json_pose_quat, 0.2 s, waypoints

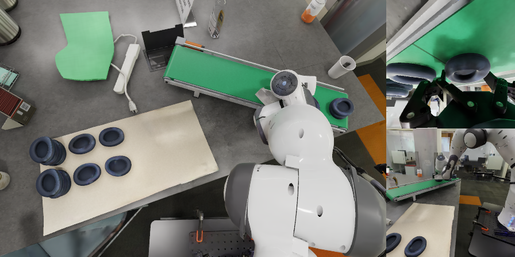R 724 -289 98, 40 -54 -74, 80 60 0, 79. Camera 291 202 818, 32 -9 -94, -1 -100 9
{"arm": {"position": [0.724, -0.289, 0.098], "rotation": [0.321, 0.415, 0.835, -0.162], "gripper": 0.079}}

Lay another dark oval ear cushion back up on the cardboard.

{"arm": {"position": [0.722, -0.288, 0.098], "rotation": [0.321, 0.418, 0.834, -0.163], "gripper": 0.039}}
